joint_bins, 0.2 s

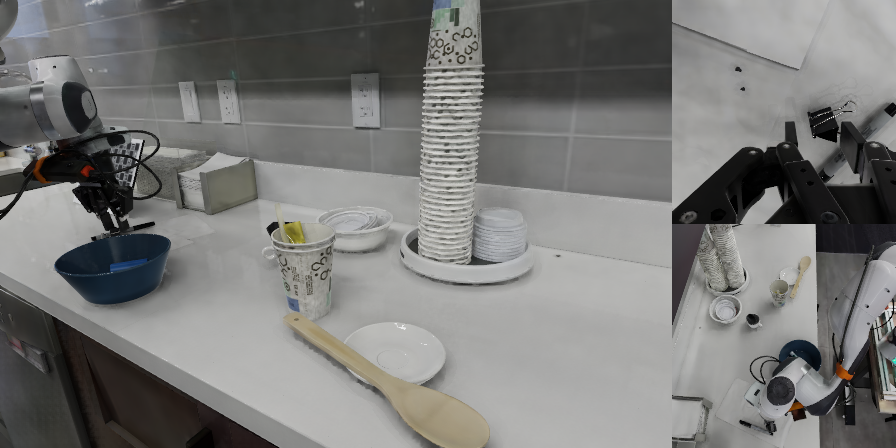R joints 7 34 28 -104 -28 140 34, 580 371 40, 16 5 -99, -31 95 0, 38. Camera 133 -573 341, 75 58 -33, 59 -80 -6

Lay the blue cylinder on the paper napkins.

128 128 128 128 128 128 128 107
